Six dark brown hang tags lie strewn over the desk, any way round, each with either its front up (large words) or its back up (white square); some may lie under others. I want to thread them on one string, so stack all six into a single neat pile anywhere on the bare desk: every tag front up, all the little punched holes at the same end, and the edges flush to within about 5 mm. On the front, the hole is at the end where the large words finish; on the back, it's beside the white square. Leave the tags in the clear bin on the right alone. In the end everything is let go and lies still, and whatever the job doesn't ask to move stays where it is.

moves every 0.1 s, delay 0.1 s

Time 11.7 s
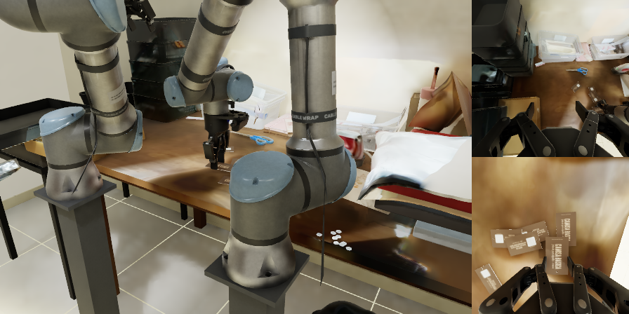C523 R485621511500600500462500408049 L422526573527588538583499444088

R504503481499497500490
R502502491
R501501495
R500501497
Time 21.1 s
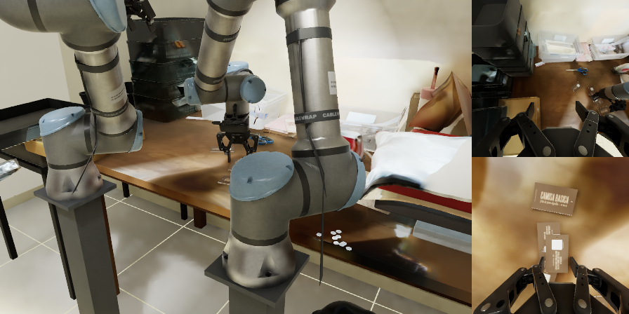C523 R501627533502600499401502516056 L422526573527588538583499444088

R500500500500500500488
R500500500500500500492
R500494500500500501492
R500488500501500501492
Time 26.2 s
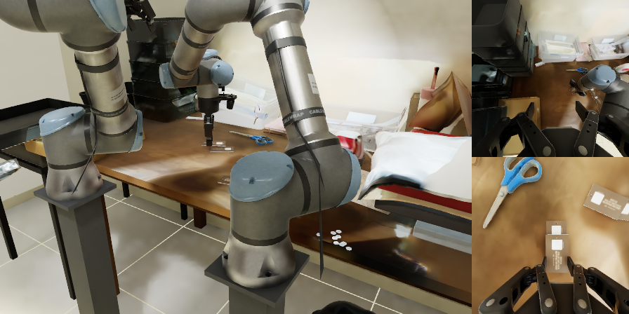C523 R475623566500600499502499400048 L422526573527588538583499444088

R520508500
R519508500
R517508500
R513506500
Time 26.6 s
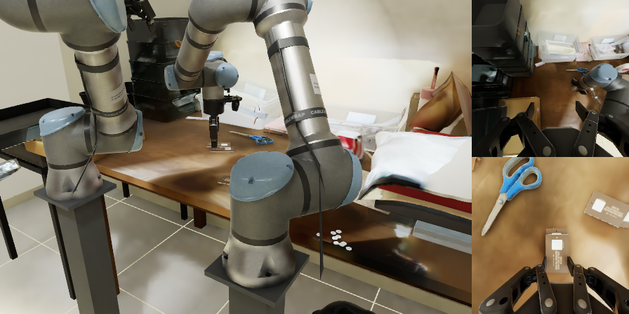C523 R479624566500600500502500400048 L422526573527588538583499444088

R509507500
R506508500
R503507500
R502506500
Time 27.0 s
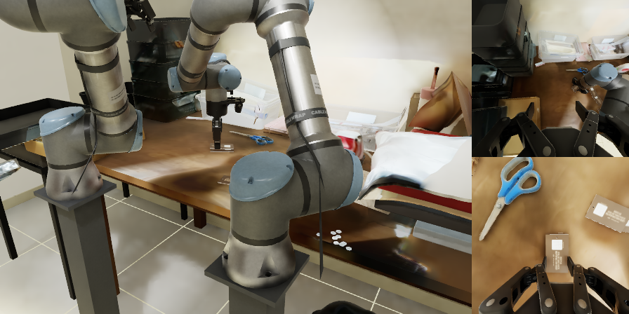C523 R482626566500600500502500400048 L422526573527588538583499444088

R501504500
R501503500
R501502500500499499514
R501501500500499499512
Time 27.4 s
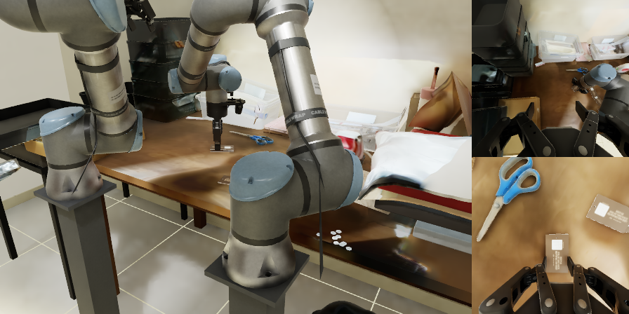C523 R482627566500600500502500400048 L422526573527588538583499444088

R501501500500499499512
R501500500500500500512
R500494500500500500510
R500488500
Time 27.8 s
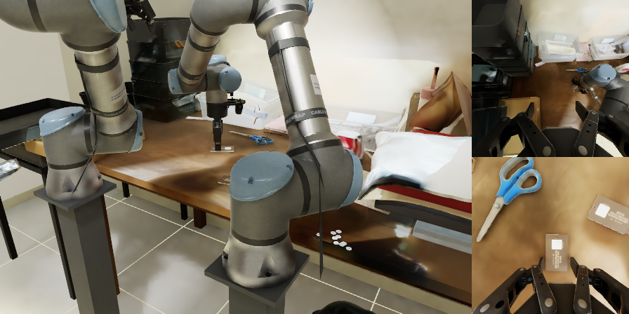C523 R482627566500600500503500400061 L422526573527588538583499444088

R500482500
R499476501
R499475502
R499480502501477501500
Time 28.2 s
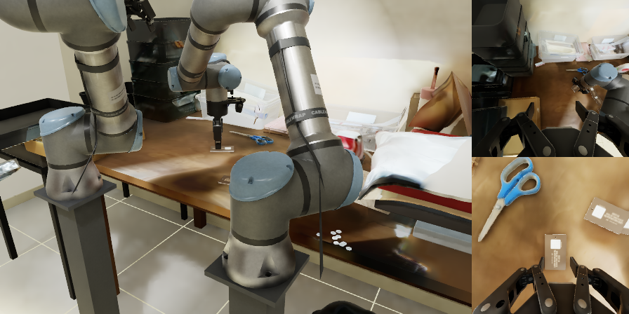C523 R483625566501600499503499400060 L422526573527588538583499444088

R499486502501453501500
R499490502501431501500
R499492502501417501500
R499493502501433501500
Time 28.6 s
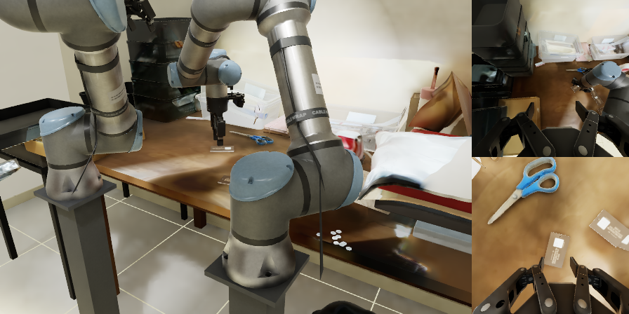C523 R482622566501600499534499406060 L422526573527588538583499444088

R499494502501453501500
R499495502501472501500
R499495502501486500500
R500495502501493500500
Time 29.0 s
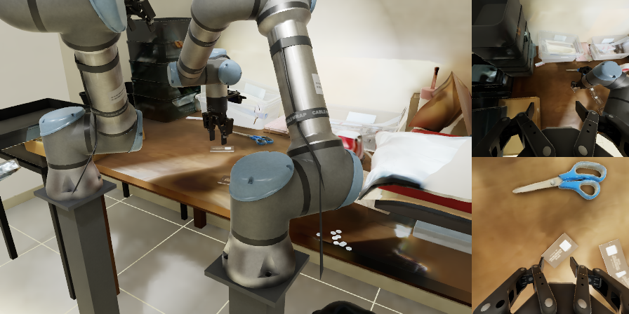C523 R482622566500600499572499431060 L422526573527588538583499444088

R500495502501497500500
R500495502
R499495501
R499496501
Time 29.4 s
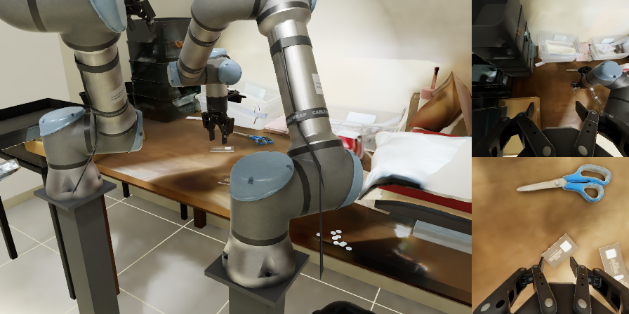C523 R483621566501600500575499434060 L422526573527588538583499444088

R499497501
hold
hold
hold
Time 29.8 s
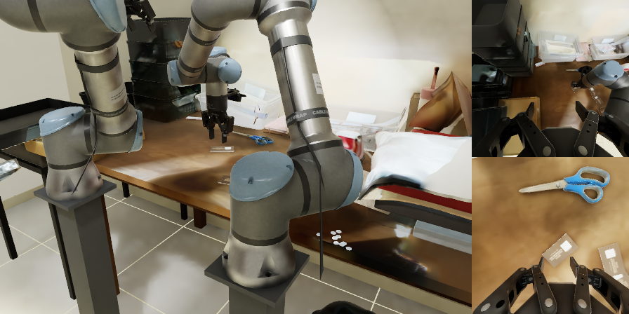C523 R482620566500600500575500434060 L422526573527588538583499444088

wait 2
R506503494499498500500
R522505479499493500500
R542509458499486500500
R561513436500479500500
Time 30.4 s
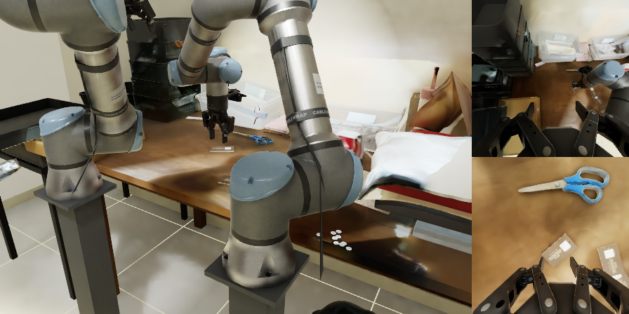C523 R484621565500600500576500436060 L422526573527588538583499444088

R571516420500474500500
R571516415500474500500
R559514426500478500500
R541510447500484500500
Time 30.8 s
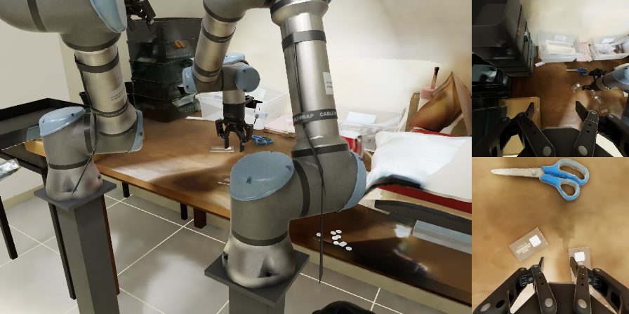C523 R499624549500600500587500451060 L422526573527588538583499444088

R525507467500490500500
R513504482500495500500
R507502491
R503501495
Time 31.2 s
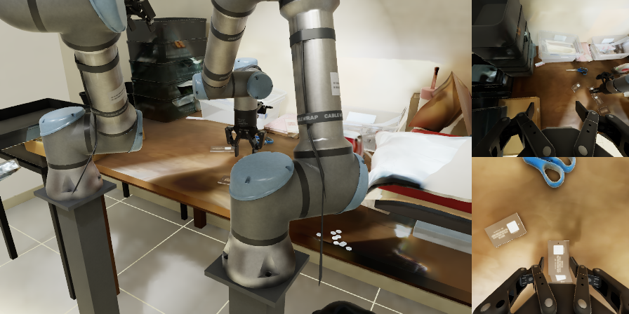C523 R507625539500600500592500460060 L422526573527588538583499444088

R502501497
R501501498
hold
hold
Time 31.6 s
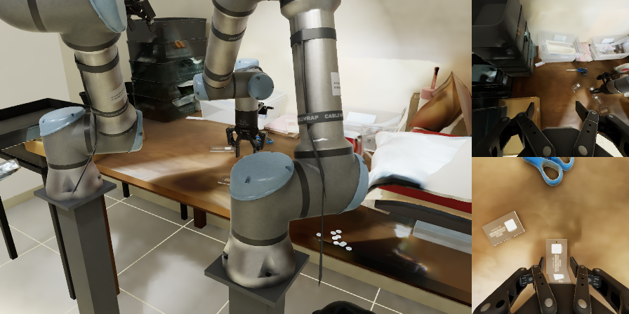C523 R508626538500600500592500461060 L422526573527588538583499444088

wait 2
R500501501
R500502501
R499503501
R499504501
R499505501
R499505500
R500506500
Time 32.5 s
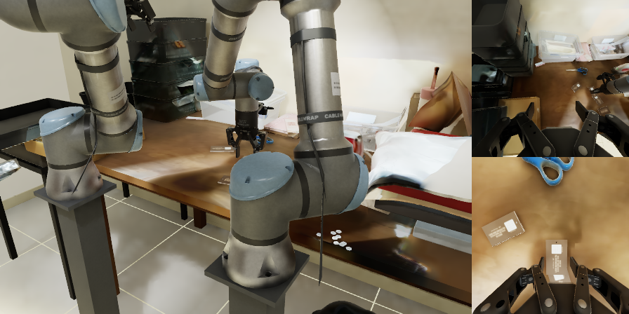C523 R508626538500600500592500461060 L422526573527588538583499444088

R500506500
R500506500
R500507499
R500507499
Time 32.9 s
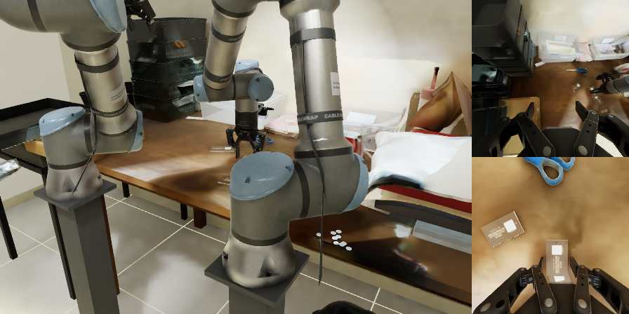C523 R508627538500600501592500461060 L422526573527588538583499444088

R500506499
R500505499
R500504499
R500503499
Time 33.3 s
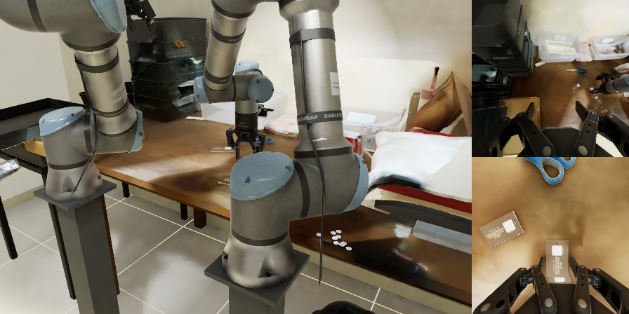C523 R508628538500600501592500461060 L422526573527588538583499444088

R500503499
R500502499
hold
hold
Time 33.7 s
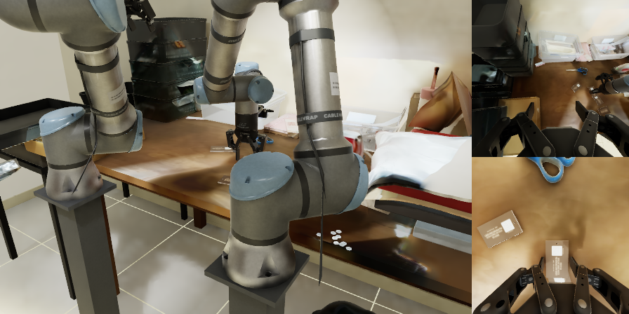C523 R508628538500600500592500461060 L422526573527588538583499444088

hold
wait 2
R500499500500499500480
R500499500500499500480
R500499500500500500480
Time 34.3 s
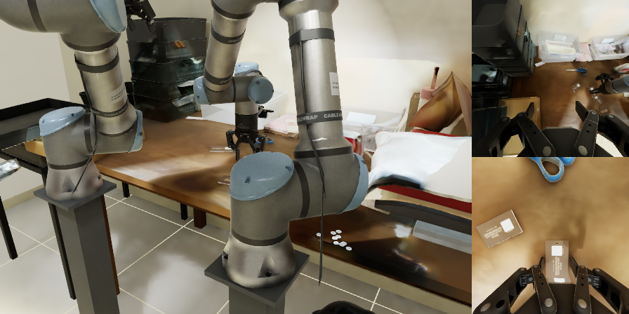C523 R508629538500600500592500461060 L422526573527588538583499444088

hold
R500499500500500500488
R500498500500500500492
R500492500500500500492
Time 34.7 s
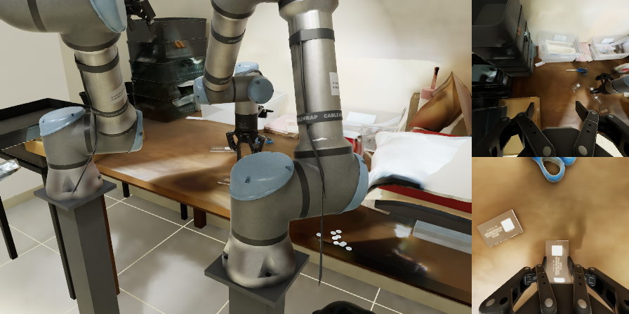C523 R508629538500600500592500461049 L422526573527588538583499444088

R500486500500500500492
R500481501
R500476502
R500478502
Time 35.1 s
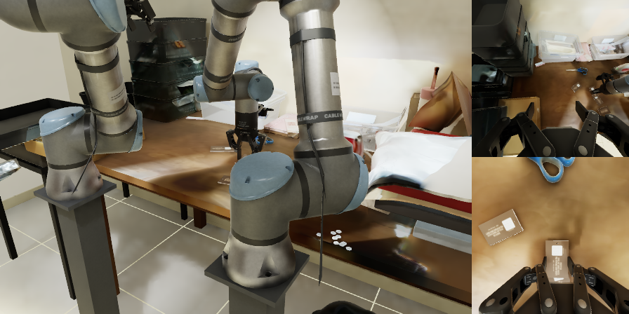C523 R508627538500600499592499461049 L422526573527588538583499444088

R500483502501524500490
R500489502501547500490
R500493502501569500490
R500495502501583500490
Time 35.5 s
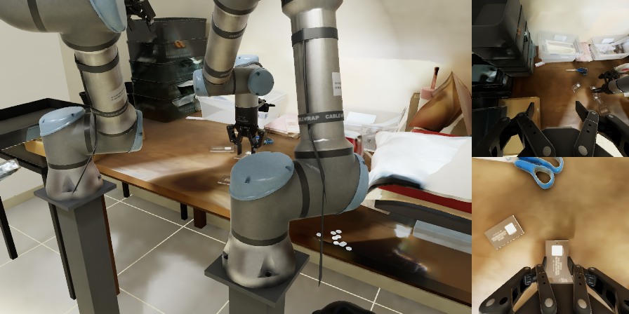C523 R508623538500600499585499447049 L422526573527588538583499444088

R500496502501567500490
R500497502501548500490
R499497502501529500490
R499497502500515500490
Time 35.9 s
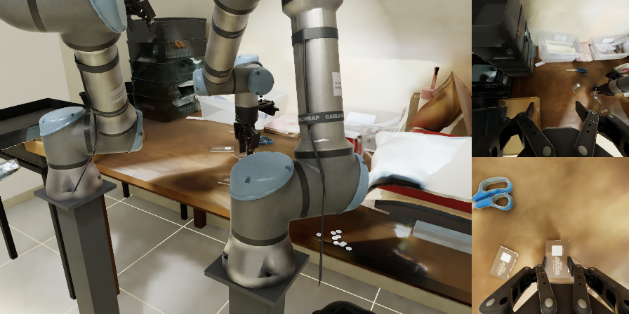C523 R508622538500600499543499410049 L422526573527588538583499444088

R499497502500507500490
R500497502500503500490
R500498502
R500498502
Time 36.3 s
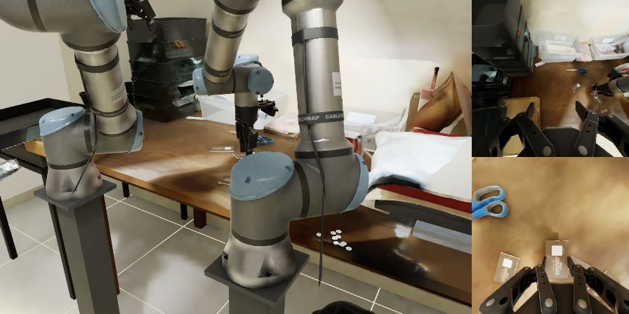C523 R508622538500600499535499406049 L422526573527588538583499444088

hold
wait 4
R494500507500502500490
R479499525501507500490
R456499548500515500490
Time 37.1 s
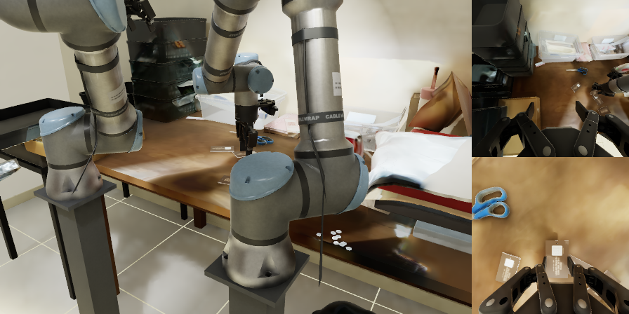C523 R507621539500600500534500406049 L422526573527588538583499444088

R433501569500521500490
R417503580500526500490
R413504578500526500490
R425506563499522500490
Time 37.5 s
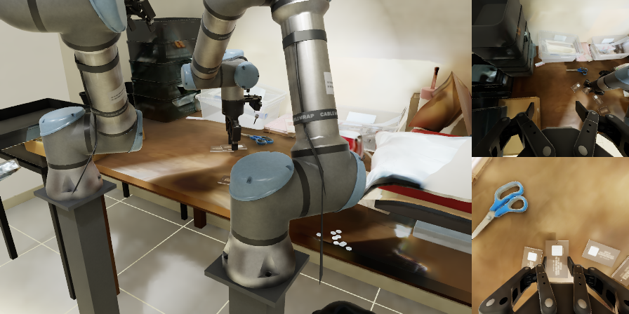C523 R494620553500600500519500402049 L422526573527588538583499444088

R447506542499516500490
R467505524499510500490
R482505512499505500490
R491504505
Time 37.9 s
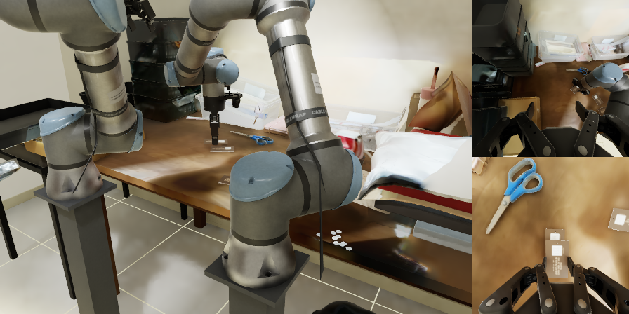C523 R479621565500600500504500400049 L422526573527588538583499444088

R495504501
R498504500
R499504499
R500503499
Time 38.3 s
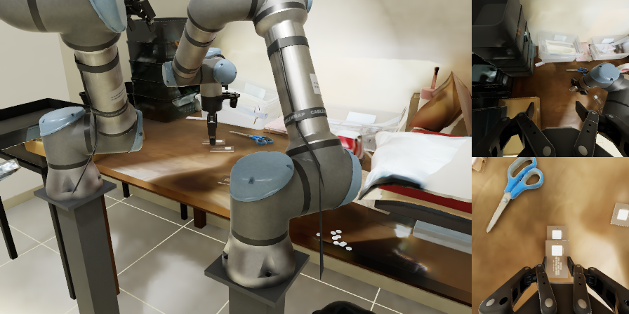C523 R477621566500600500503500400049 L422526573527588538583499444088

hold
hold
hold
hold
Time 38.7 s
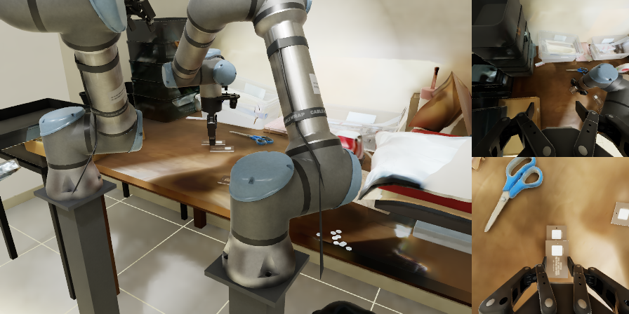C523 R477622566500600499503499400049 L422526573527588538583499444088

hold
R506502500
R511504500
R516506500
R519507500
R519508500
R519509500
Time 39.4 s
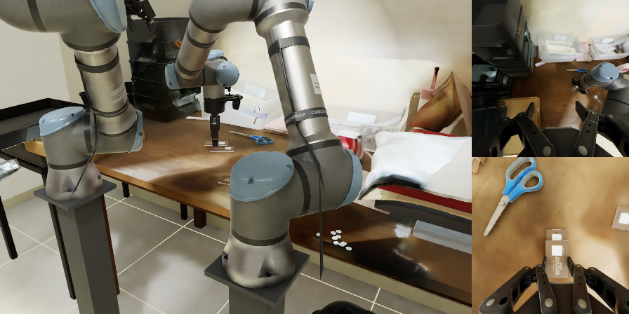C523 R480623566500600500503500400049 L422526573527588538583499444088

R517508500
R514507499
R509507499
R506508499
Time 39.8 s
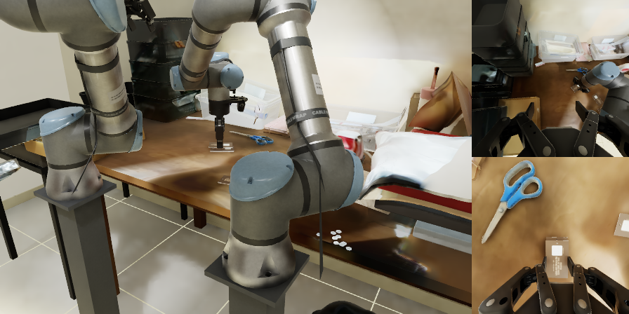C523 R484625566500600500503500400049 L422526573527588538583499444088

R503507500
R502506500
R501504500
R501503500
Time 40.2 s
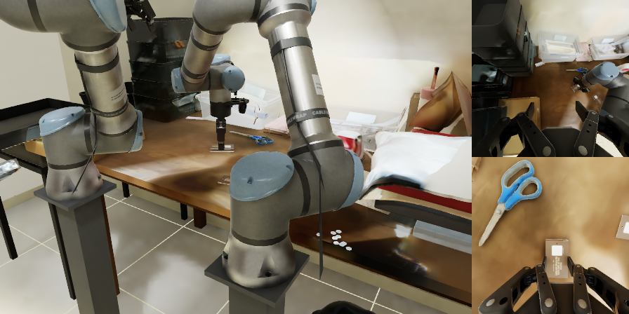C523 R485626566500600500503500400049 L422526573527588538583499444088

R501502500500501500514
R501501500500501500511
R501501500500501500511
R500500500500501500511
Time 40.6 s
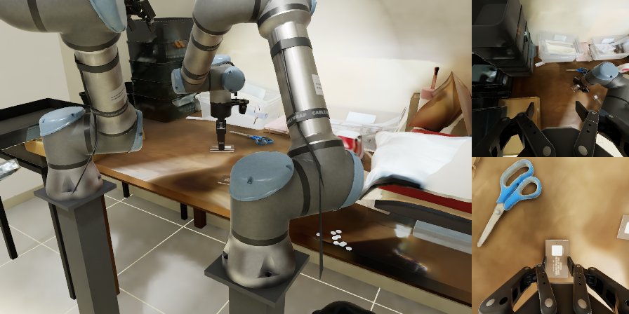C523 R485627566500600500503500400049 L422526573527588538583499444088

R500494500500500500510
R500488500
R500482500
R499476501
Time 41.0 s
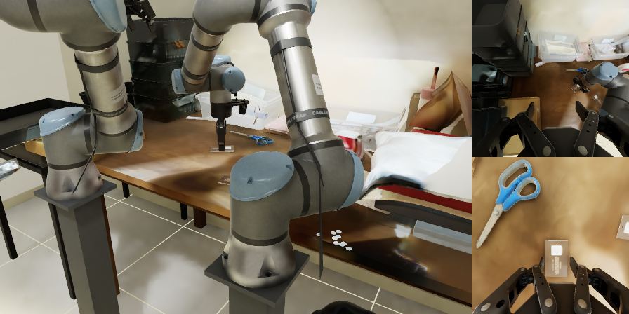C523 R486627566500600499502499400060 L422526573527588538583499444088

R499475502
R499480502501476500500
R499486502501453500500
R499490502501431500500
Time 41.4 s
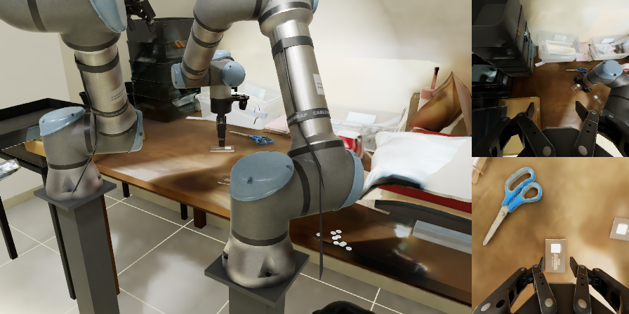C523 R486623566500600499508499400060 L422526573527588538583499444088

R499492502501417500500
R499493502501432501500
R498494502501452501500
R499494502501471501500
